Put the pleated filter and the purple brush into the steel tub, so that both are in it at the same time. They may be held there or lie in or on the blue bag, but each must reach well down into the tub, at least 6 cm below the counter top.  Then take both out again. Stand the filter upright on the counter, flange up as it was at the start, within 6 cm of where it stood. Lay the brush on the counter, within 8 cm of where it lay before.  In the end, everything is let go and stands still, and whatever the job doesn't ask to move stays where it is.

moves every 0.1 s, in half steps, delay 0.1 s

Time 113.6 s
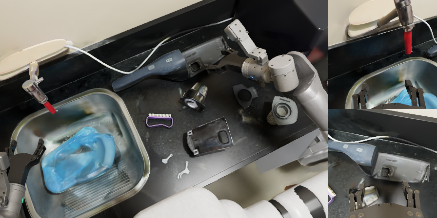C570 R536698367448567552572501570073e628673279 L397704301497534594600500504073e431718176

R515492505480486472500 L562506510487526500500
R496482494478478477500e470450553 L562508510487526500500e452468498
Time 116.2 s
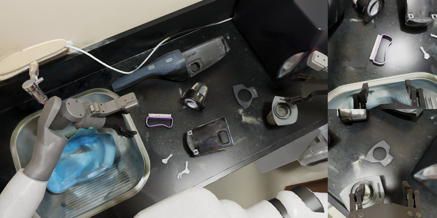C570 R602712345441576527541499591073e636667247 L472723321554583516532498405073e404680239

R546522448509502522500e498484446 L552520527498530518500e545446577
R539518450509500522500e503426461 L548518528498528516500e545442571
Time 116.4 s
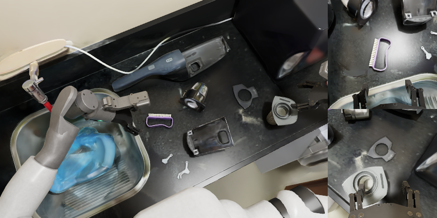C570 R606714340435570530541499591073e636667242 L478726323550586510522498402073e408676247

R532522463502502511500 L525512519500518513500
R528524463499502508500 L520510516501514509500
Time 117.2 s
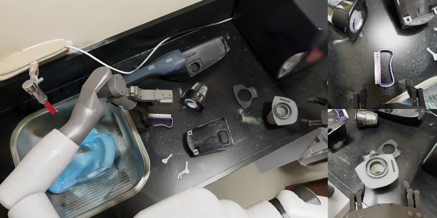C570 R613717329423554535542499591073e636650238 L487730329541591500502499400073e419664261

R508510484 L509504505501504504500e513470511
R508508484502500505500e500478513 L509502505501504503500e513464511
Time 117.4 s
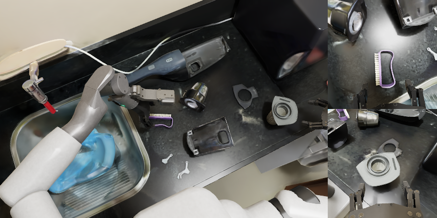C570 R614718327423553535542500591073e636649239 L489730329540591499500499400073e421662262

R507504487504500508500e500474519 L501502509502506505500
R509514482 L502504505501504504500
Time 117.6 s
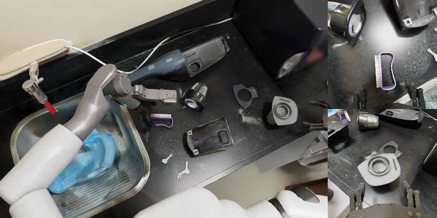C570 R615717327421549537542499591073e636647240 L489730330539592499498500400073e422659263

R506508489 L503502503
R501502496 Le504488501
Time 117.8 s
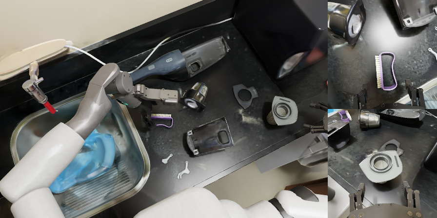C570 R615719325421549536542500591073e636646241 L490731330539592498497500400073e423659263

hold
hold
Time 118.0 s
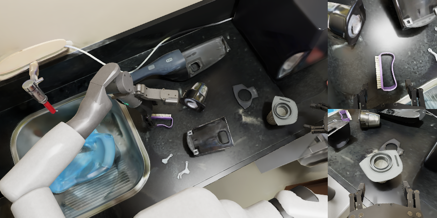C570 R615719325421549536542500591073e636646241 L490731330538592498497499400073e423658264

hold
hold
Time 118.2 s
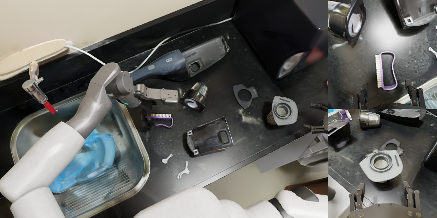C570 R615719325421549536542500591073e636646241 L490731330538593499497500400073e423657264

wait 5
R498526499 L503512499
R498550499 L505524498
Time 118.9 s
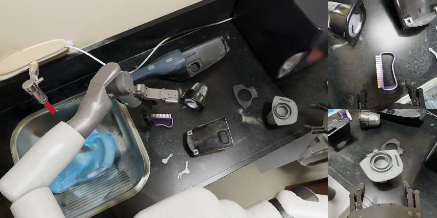C570 R615720325421549536542500591073e636646241 L490731330538592499497500400073e423658264

R486562504e502498549 L508536496
R478562509e501494558 L508540494500502500500
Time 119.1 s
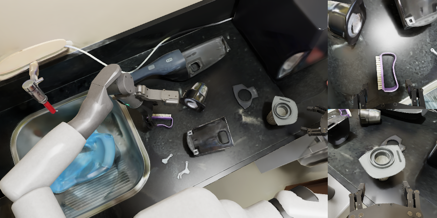C570 R615725325421549537542499591073e636647244 L490733330538592499497500400073e424659264

R463558508 L510540495e511504506
R454546516 L512540496e513502507
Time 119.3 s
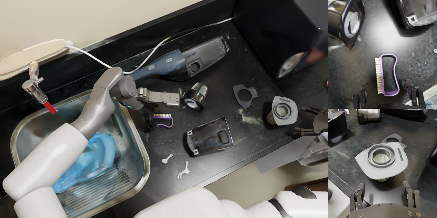C570 R612731326421549537542499591073e637646249 L492737330539592499497500400073e424660264

R446536521 L509538499
R444534520e497500544 L509534499
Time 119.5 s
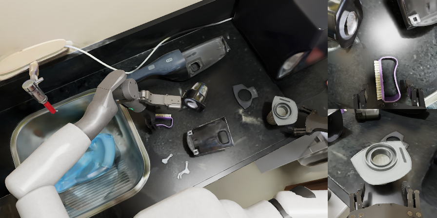C570 R607735329421549537542499591073e637647253 L493741330538592499496500400073e426660265

R449530518e495498543 L510530495
R454528516 L510524497
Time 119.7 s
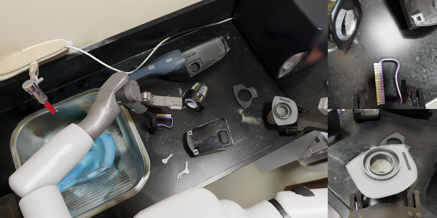C570 R602738331421549537542499591073e636647256 L494744330538592499496500400073e427662266

R473516510500500500460 L505514498500502500460
R489506502500500500460 L501506498500502500460
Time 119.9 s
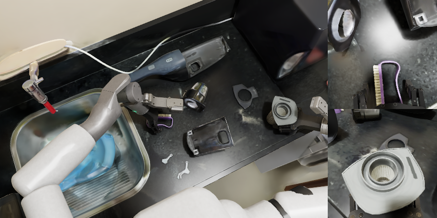C570 R598740332421549537542500591067e636647259 L495746330538592499496500400067e427663266

R501502498498500499460 L498502499500500500460
R503500499500500500460 L498502499500500500460
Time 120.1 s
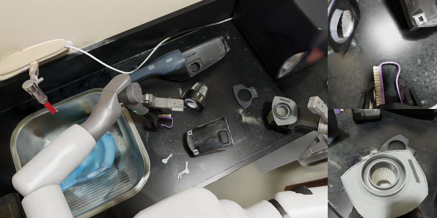C570 R597741333421549537542500591050e636647260 L495746330538592499496500400045e427663266

R502502501500500500460 L500502500498500499460
R502502501500500500460 L500502500498500499460
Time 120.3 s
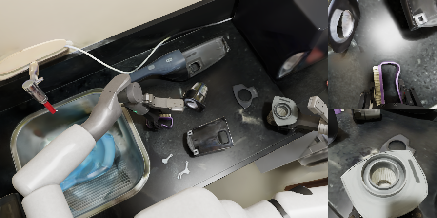C570 R597741332421549537542500591050e636647260 L495746330538592499495500400045e427663266

R502476501 L500482500
R500450500 L501462498
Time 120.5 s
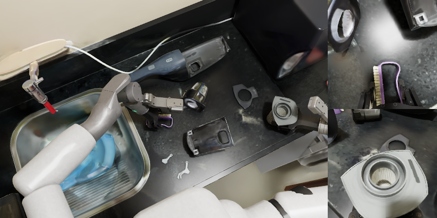C570 R598740332421549536542500591050e636647259 L495746330538592498496500400045e427663266

R499438504 L500452500
R499444504 L501454503
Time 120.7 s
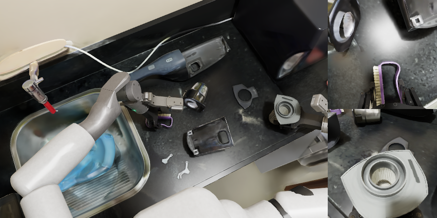C570 R598735332421550536542500591050e636645255 L494742329538592498496499400045e427661266

R499466502e496480492 L501472503
R499486502e498486506 L504488501e502484501
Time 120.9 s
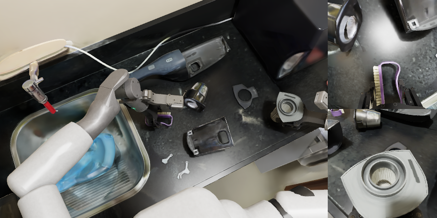C570 R598730332421549537542500591050e636644252 L494739330538592498496500400045e426659266

L503496499
R496500501
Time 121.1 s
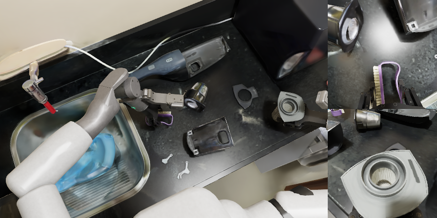C570 R598730332421550537542500591050e636642253 L494738330539592498496499400045e426658266

R495498502
R497498503
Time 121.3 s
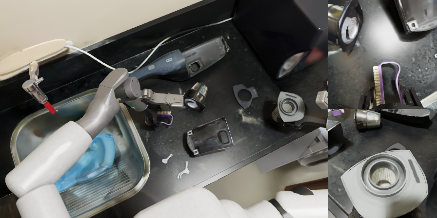C570 R598730332421550537542500591050e636642253 L494738330538592498496500400045e427658266

hold
hold
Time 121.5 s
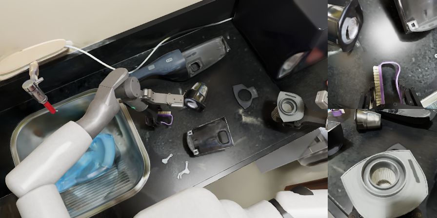C570 R598730332421549536542500591050e636642253 L494738330538592498496500400045e427658266

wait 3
R475490504 L489494490504498501490
R451480506499498497490 L478488479508498501490
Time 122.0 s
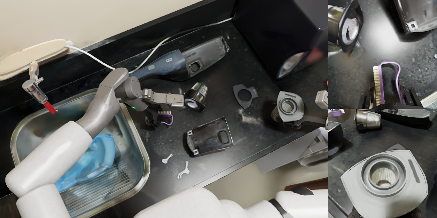C570 R597729333421549537542500591050e636642253 L494738329538592498496500400045e426657265

R434474506 L466486475509496499490
R433472508498496499490 L462486476509496499490
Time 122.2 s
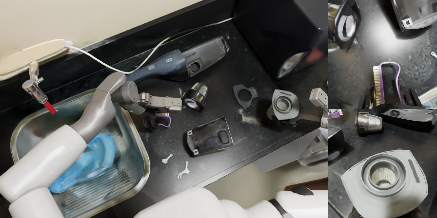C570 R592727334421550536542500591050e636641252 L492737327538592501497503400045e422656262

R432472507e495478502 L459490479506496500490
R431470509501496498490e494478504 L457492483506494500490
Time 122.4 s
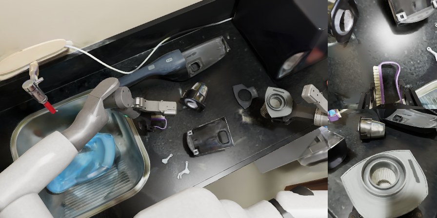C570 R585725335421551535541500591050e635640251 L488735325539592504498505400045e417656259

R431474503 L454496486506492500490
R430474505499496497490 L452496485506494500490
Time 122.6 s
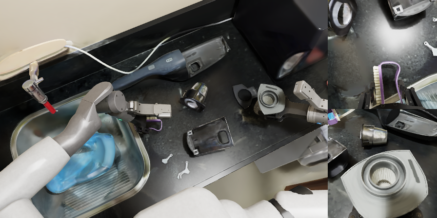C570 R578722336421551534540500592050e635638252 L484735323539592507500508400045e413655255

R430474505 L453498488504494499490
R428474504499496497490 L453500490504492499490
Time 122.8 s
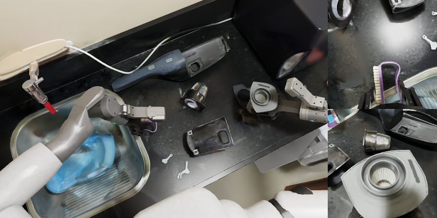C570 R572719337422552534539500592050e635637251 L479734322539592510503509400045e409655251

R427478502 L451502489504492501490
R425480501501494498490 L451502489502492501490
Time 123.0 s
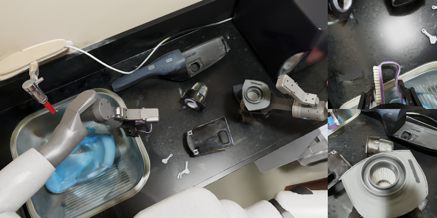C570 R565717337422553533539500592050e635637252 L475734321538592512505511401045e406655248

R424482498499494497490 L452502491502492501490
R424482498499494497490 L450502493504492501490
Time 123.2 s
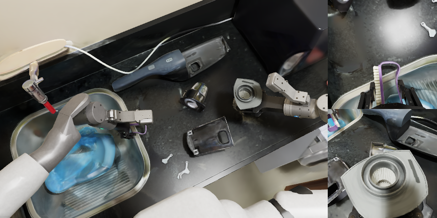C570 R558716338422554531538500593050e635638253 L470734319538592513508511401045e403655245

R424484494501494498490e499504525 L451504493504492501490
R424488492501494496490e498506529 L451504493502492501490
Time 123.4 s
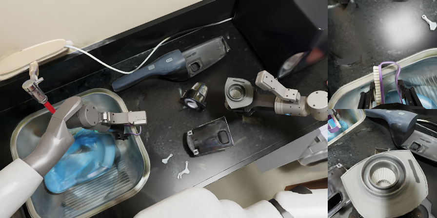C570 R551714338422555530536500593050e635639255 L465735319537591516511513401045e401655241

R424496486498494495490 L451504493502492501490
R424496486497494497490 L450504493502492501490e482514466
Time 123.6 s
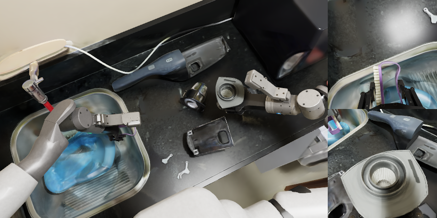C570 R544714337423557529535499594050e635640258 L461735318537591517513513402045e399655238

R425498484499494497490 L450504491502492501490e482516466
R423500483499494497490 L454504492500492500490
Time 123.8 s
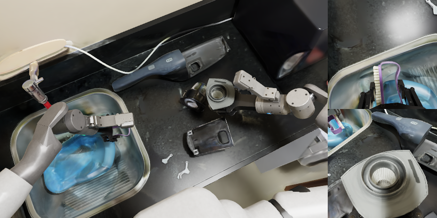C570 R537714336423558527534500594050e635642262 L455735317536591519516514402045e397656235

R425502479499492496490 L454504492502492501490
R425502479499492496490 L451504493502492501490
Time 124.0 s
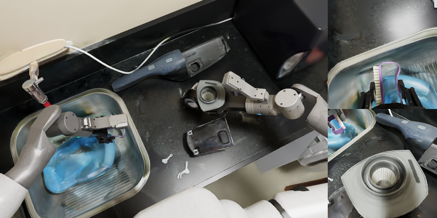C570 R529714335424560526532500595050e634645266 L451735317535591520518514403045e396657232

R425504479499494497490 L450506493502492501490
R425506478499494497490 L450506493502492501490
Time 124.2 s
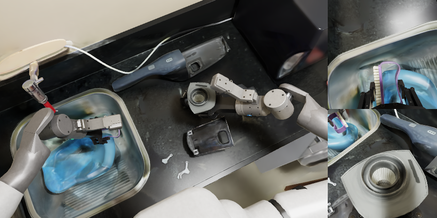C570 R522715333425561524530500595050e633648271 L446736316535591522521515403045e395657229

R428508476499492496490 L450506493502492501490
R427506478499492496490 L450506493501492503490
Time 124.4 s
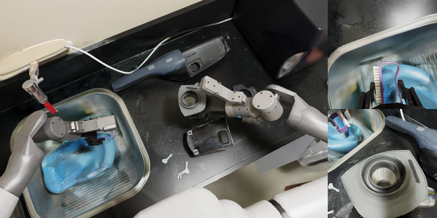C570 R515717331425563522529500596050e631652277 L442736315534591523523516404045e394657226

R425506478499494497490 L450506493501492503490
R426508476499494497490 L447506494502492501490
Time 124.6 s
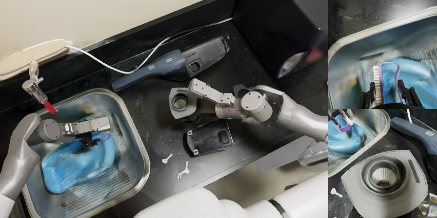C570 R508718329426564521527500596050e629656283 L437736314533591524525517405045e393657223

R428510476499494497490 L447506494502492501490e493514472
R427510478501494498490 L448508492502492501490e492514474
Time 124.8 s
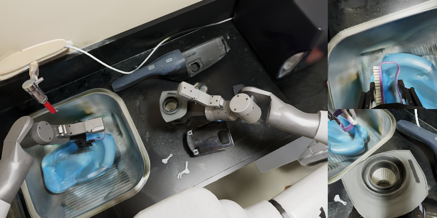C570 R501719327427565519525501597050e625661289 L432737314532591526527517405045e392657221

R428510481501494496490 L451508493502492501490
R429512479499496496490e445560548 L449506495502492501490
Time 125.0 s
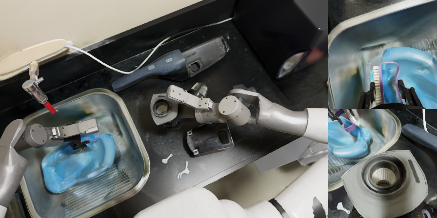C570 R494720325427566518524500597050e620665294 L428737313532591527529518406045e392658218

R431514480499496497490e440560542 L450508493502492501490
R430518475496496499490 L448510492499492502490
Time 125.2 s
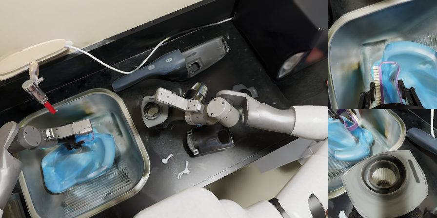C570 R487721323428567517523499597050e614671299 L423738313531591529531519407045e391659216

R433520478499496497490 L448510492499494502490
R432520478499496497490 L450508493502494501490
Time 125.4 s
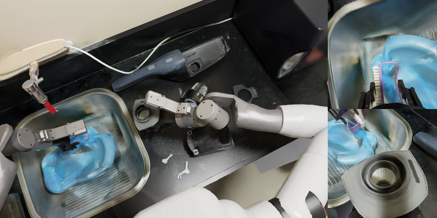C570 R480723321428568516522500598050e608676303 L418738312530591530533519408045e391659215

R432522478499496496490 L448510492502492501490
R432520478 L448512492501494503490
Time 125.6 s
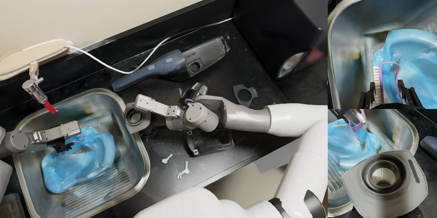C570 R474725319429569515521500598050e601680306 L414739312529591531535520408045e391659213

R433520478 L448512492501494503490
R433524478499498497490 L450512491501494503490
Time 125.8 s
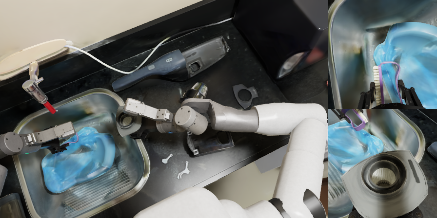C570 R467727317429569515520500598050e594684309 L409740311528590532536521409045e390659212

R436526477 L448512492
R436526477499498496490 L450512493502496501490e500516489
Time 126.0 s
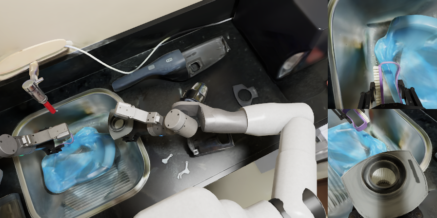C570 R460729315429569514520500598050e587687310 L404740310527590533537522410045e390660211

R435526479 L448514492e500516489
R433526478 L450514491502494501490
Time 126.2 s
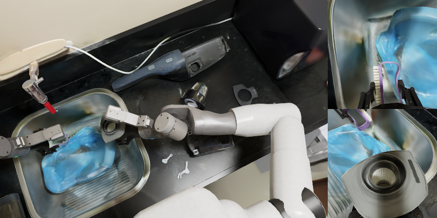C570 R454732313430570514520500598050e580690311 L399742310527590534538522410045e390661210

R435526479499498497490 L449514495501494503490
R435528479 L449514495
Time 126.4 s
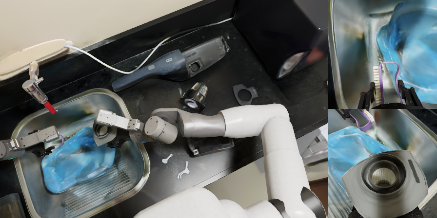C570 R447734311431571513519500598050e573692311 L395743309526590535539523411045e390662209

R435526481 L450520497501496504490
R436526482 L454524498499494504490
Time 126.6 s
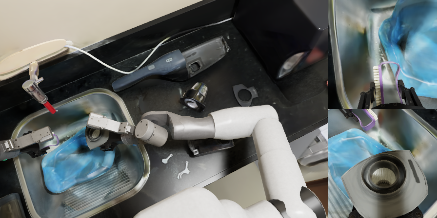C570 R441737309431571513519501598050e566694311 L390744309525590536540524412045e390662209

R436528482501498496490 L461532503496492505490
R436530482 L463536508495490507490
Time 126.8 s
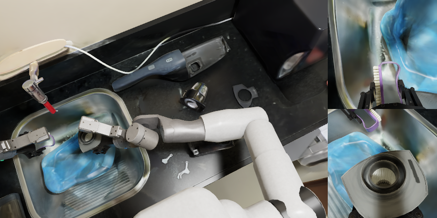C570 R434740307431572513519501598050e559695309 L386746309523591536541524412044e390663211

R438534484 L473540511495490509490
R443542486 L476542513493490508490
